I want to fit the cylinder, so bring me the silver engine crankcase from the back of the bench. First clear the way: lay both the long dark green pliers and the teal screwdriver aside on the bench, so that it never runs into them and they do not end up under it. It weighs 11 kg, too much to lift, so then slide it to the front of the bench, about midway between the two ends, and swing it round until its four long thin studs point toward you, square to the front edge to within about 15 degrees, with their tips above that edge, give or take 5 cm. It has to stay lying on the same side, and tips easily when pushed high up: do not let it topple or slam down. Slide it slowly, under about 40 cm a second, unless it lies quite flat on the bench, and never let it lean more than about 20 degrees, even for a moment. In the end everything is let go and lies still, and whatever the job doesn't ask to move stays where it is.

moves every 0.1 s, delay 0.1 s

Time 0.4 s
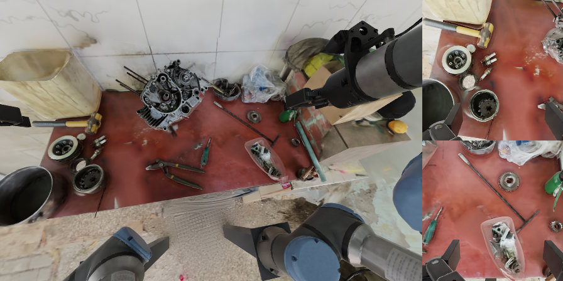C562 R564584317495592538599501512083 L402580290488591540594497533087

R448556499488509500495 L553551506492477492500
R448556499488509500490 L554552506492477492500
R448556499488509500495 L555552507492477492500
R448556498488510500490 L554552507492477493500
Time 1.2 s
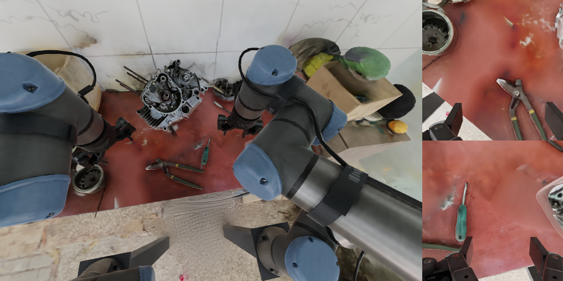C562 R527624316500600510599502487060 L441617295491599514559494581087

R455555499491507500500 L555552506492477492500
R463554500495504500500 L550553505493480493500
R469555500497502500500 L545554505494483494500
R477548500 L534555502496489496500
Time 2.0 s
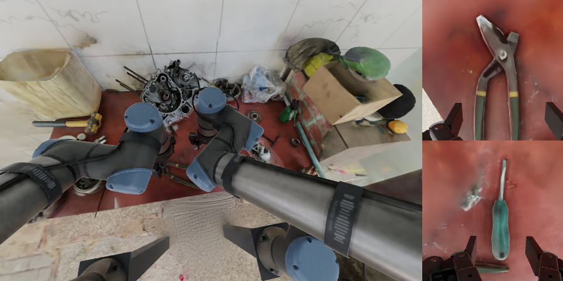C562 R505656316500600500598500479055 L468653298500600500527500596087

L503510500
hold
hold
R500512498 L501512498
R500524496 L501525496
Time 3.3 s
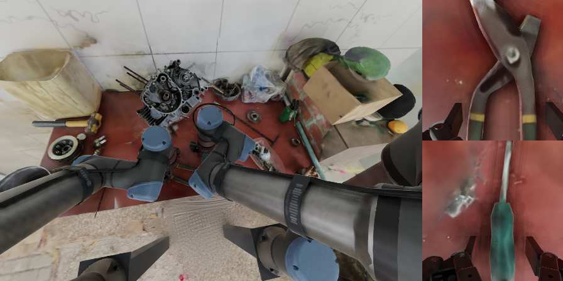C562 R506673314500600500598500479055 L471675296500600500527500596087

R500501500500500500460 L500500500500500500460
R500501500500500500460 L500500500500500500460
R500501500500500500460 L500500500500500500460
R500501500500500499463 L500500500500500500460
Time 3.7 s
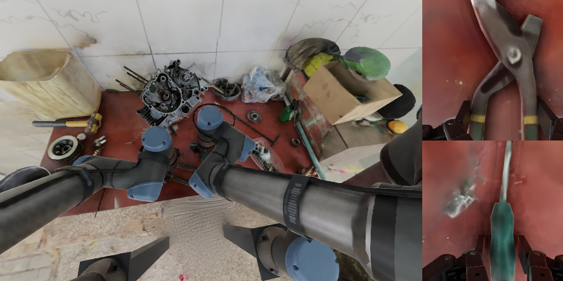C562 R506673314500600500598500479033 L471675296500600500527500596072

R500501500500500499472 L500500500500500500460
R501501500500500499472 L500500500500500500460
R501501500500500500472
hold
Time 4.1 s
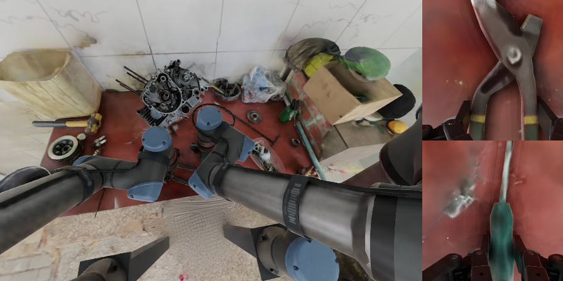C562 R506673314500600500598500479028 L471675296500600500527500596072

hold
hold
hold
R501494500 L500494500
R501488500 L500488500
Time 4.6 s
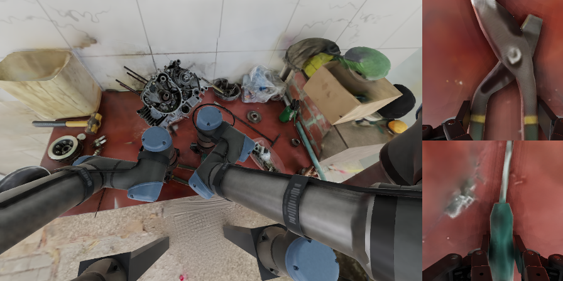C562 R506673314500600500598500479028 L470675296500600499527501596072

R500479500 L500478501
R499474501 L500474502
R499481501 L500481502
R499491501 L500491502
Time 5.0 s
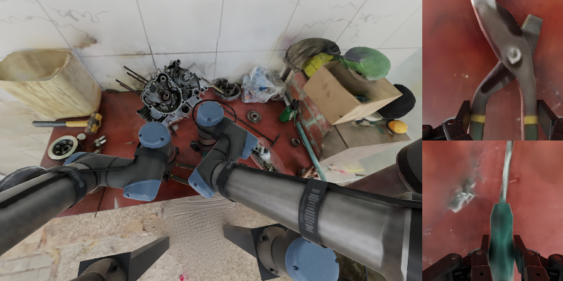C562 R506666314501600500598499479028 L470668296500600499527501596072

R499499501
R499499501
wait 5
R508500497500499500490 L486498505501503500490
R517499493500497500490 L472496509500506500490
R529499488500495500490 L452494515500510500490
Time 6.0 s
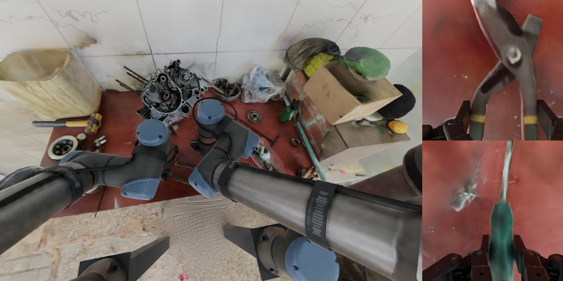C562 R506665314500600500598500479028 L470667297500600500528500596072

R534499485500494500490 L444494517499511500490
R537500484500494500490 L438494521500516500490
R537499484500493500490 L438495521500519500490
R538499484500493500490 L438498521500526500490
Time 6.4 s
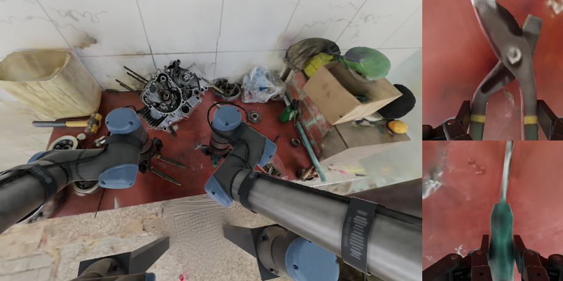C562 R517665310500600500599500486028 L451665303500600500541500591072

R538499484500493500490 L437500521500529500490
R538500483500494500490 L438502521500533500490
R538500484500494500490 L438502520500533500490
R536503484500494500490 L444507519500531500490
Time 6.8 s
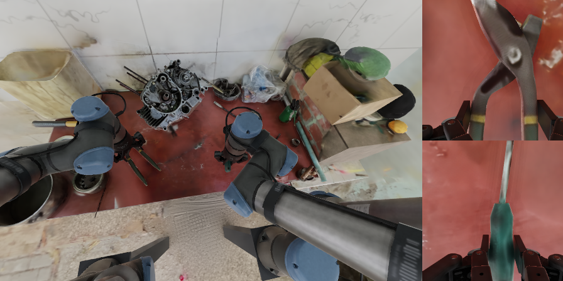C562 R532664303500600500600500496028 L426664311500600500574500568072

R534506486499494500490 L449512517500528500490
R523513489499496500490 L466520511500518500490
R515518493500497500490 L480524506500511500490
R506519497 L494522501500503500490
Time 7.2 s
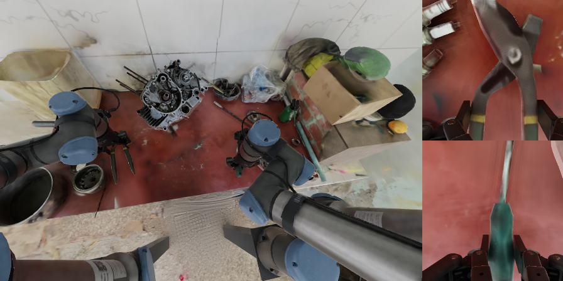C562 R543667299500600500600500502028 L409668317500600500591500542072

R504517498 L498519499
R501512499 L500512499
R501509499 L500510499
R501504499500500499518 L500505499499500500514
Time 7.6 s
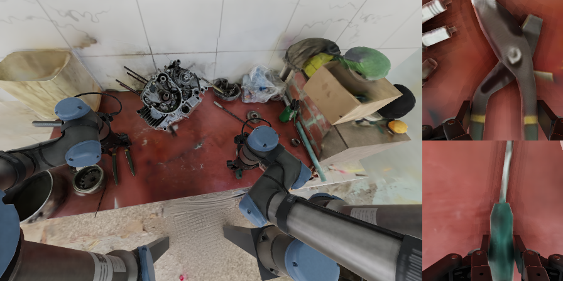C562 R544672299500600500600500503028 L408674318500600501592500540072

R501502499500500499518 L501503498499500500513
R501501499499500499518 L501502498499500500513
R501501499499500500511 L501501499500500500509
hold
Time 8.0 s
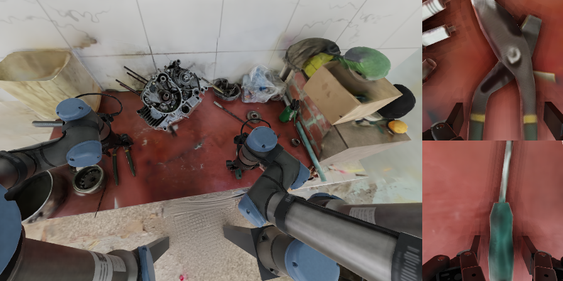C562 R544673299500600500600500503046 L408675317500600500592500540085

hold
hold
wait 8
R500485500 L500486500
R500469500 L500472501
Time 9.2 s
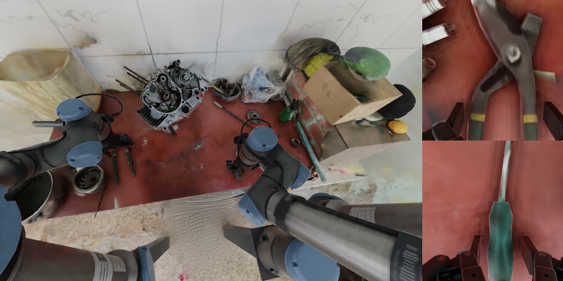C562 R544673298500600499600500503046 L408675317500600500592500540085

R503449504 L500455507500506500500
R508443506 L500449513501511499500
R520441512 L501449525502522499492
R528444516 L501453533503529498492
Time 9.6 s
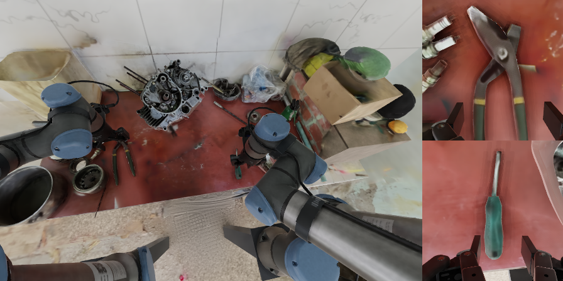C562 R546656299501600499600500503046 L409660320501600500595499531084

R536447521 L502458540503536499486
R537448522 L502459540503537498494
R539449522 L503460541503538499488
R539449521 L502460542503538498493
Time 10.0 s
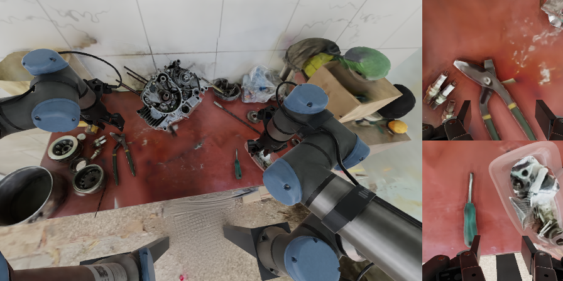C562 R559637306500600499600500503046 L409644333503600503599497489071

R539449521 L502460542503538498487
R539449522 L502460542502538498493
R534457519 L502460541503538499488
R529463517 L502460541503538499494
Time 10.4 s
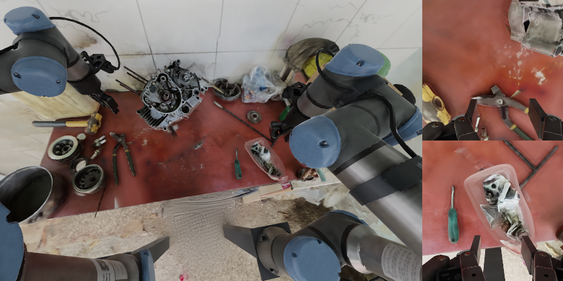C562 R573619314500600500600500503046 L410630348507600504583496444058

R515480509 L502460541503538498488
R506491505 L503460542502538498493
L503461542503538498488
L503462541503538498493
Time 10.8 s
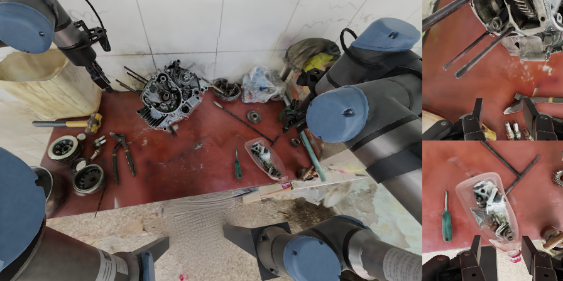C562 R578612317500600500600500503046 L411615363511599503547497412046

L510473538502535498491
L518483536502532499500
L531503532501526500500
L538514530501523500500
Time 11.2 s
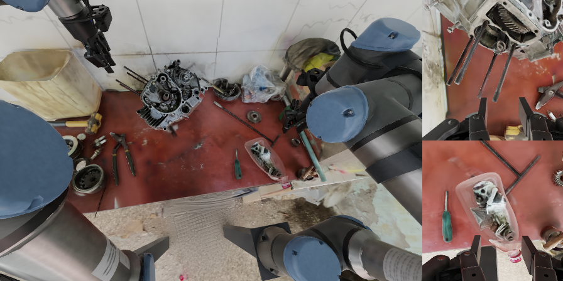C562 R578612317500600500600500503046 L415607377514599500506500400036

L539521524500518500500
L533518520500515500500
L519510511500508500500
L508504505500504500500
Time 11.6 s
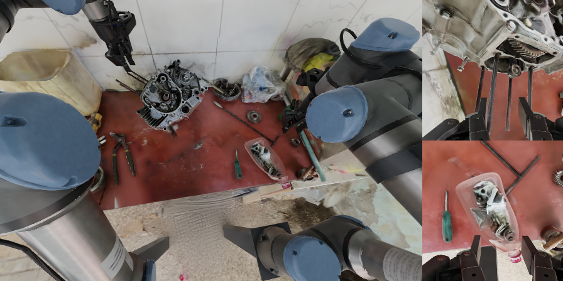C562 R578612317500600500600500503046 L428613385514599498484500401036

hold
hold
hold
hold
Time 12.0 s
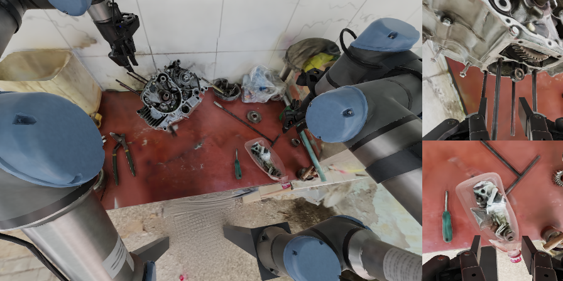C562 R578612317500600500600500503046 L429613386514599497482500402036

L504512499
L508525498
L511534497500499500500
L511531498
L507525498
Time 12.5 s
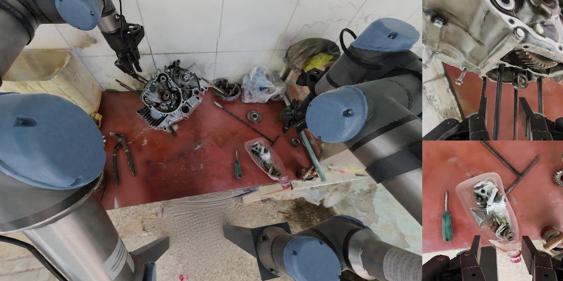C562 R578612317500600500600500503046 L431622385514599498483500402036

L505520499
L502511499
L502505500
L501502499
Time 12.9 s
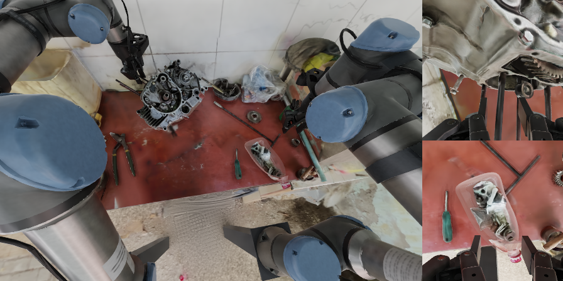C562 R578612317500600500600500503046 L433628385514599498483500401036

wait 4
L499500497
L498499494
L497498493500498500500
L496498495
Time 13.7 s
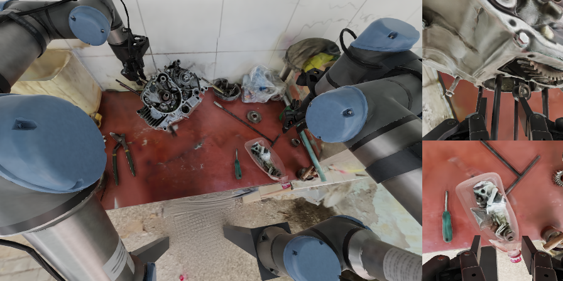C562 R578612317500600500600500503046 L433628383514599497483500401036

L496498495500496500500
L495499493500495500500
L493498489499493500500
L492499488500492500500
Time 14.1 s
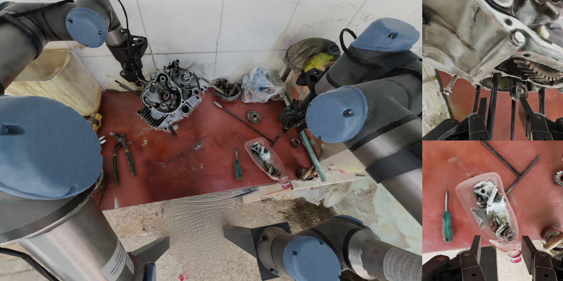C562 R578612317500600500600500503046 L432628382514599498487500401037

L492499487500491500500
L493499487500491500500
L493498487499491500500
L493498486499491500500
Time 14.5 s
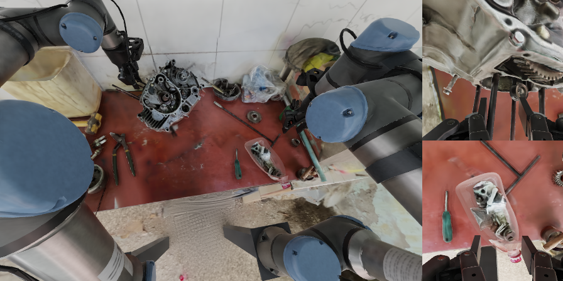C562 R578612317500600500600500503046 L430628378514599500497500400037

L494498486500491500500
L494499486500491501500
L495499486500492501500
L495499486500491500500
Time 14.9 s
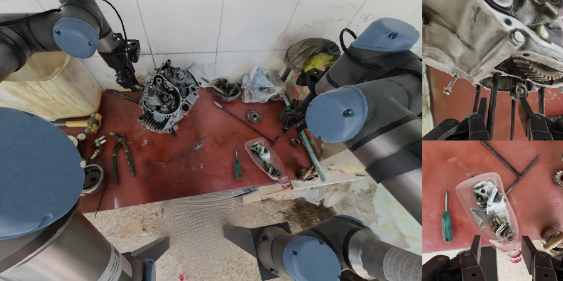C562 R578612317500600500600500503046 L429628373514599501509500400037

L495499486500491500500
L496499486500491500500
L496499486499492500500
L496499485499492500500
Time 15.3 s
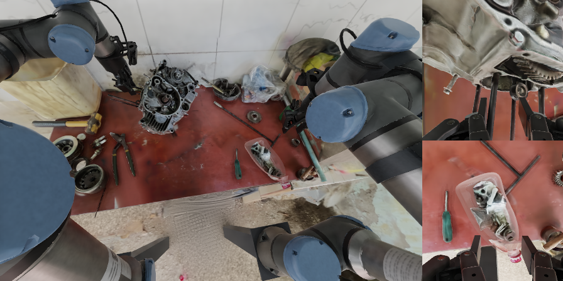C562 R578612317500600500600500503046 L428628369514599503520500402037

L497499486499491500500
L497499485500491500500
L498499485500491500500
L498499485500491500500
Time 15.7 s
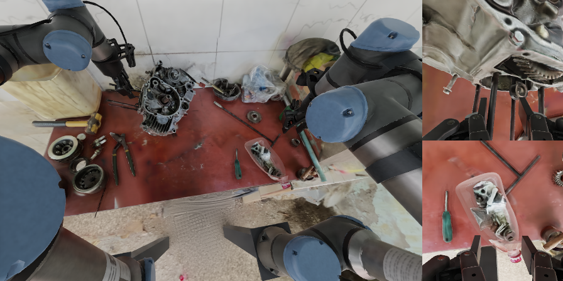C562 R578612317500600500600500503046 L427628364514599504530500405037

L499499486500491500500
L500499486500491500500
L500499485500492500500
L500499485499492500500
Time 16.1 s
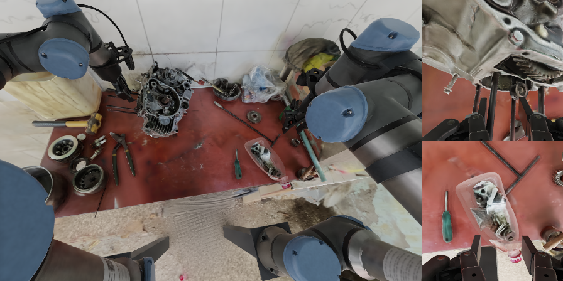C562 R578612317500600500600500503046 L427628359513599506540500409037

L500499486499492500500
L501499486499491500500
L501499486500491500500
L502499485500491500500
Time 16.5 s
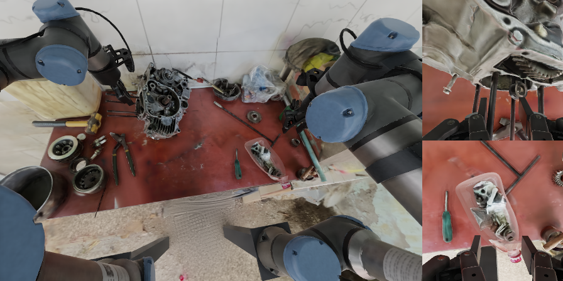C562 R578612317500600500600500503046 L427628354512599507550500413037

L502499486500491500500
L503499486500491500500
L503499486500491500500
L504500486500492500500
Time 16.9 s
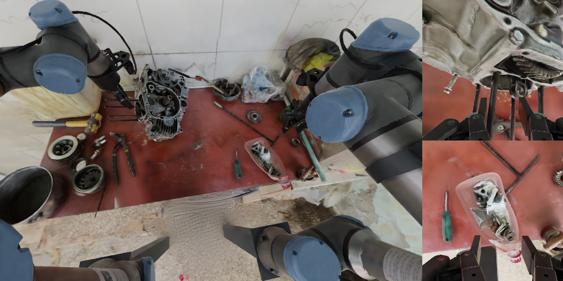C562 R578612317500600500600500503046 L428628350512599508559500419037

L504500486499492500500
L505500486499492500500
L505500486499491500500
L506500486500492500500
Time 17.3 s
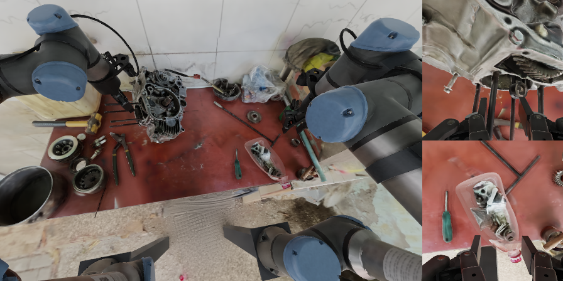C562 R578612317500600500600500503046 L429628345511599509567500426037

L504499491500495500500
L503499495
hold
hold
